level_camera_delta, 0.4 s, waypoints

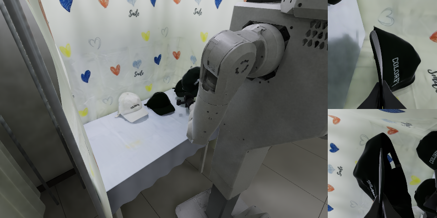R 332 541 1068, -48 -24 85, 4 96 29, 4. L 178 716 1227, -25 8 97, 1 -100 8, 4. Base. Camera 826, 0 56 83, 100 0 0

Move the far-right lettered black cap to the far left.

R500500500500500500496 L506501499499501499496 B500500500
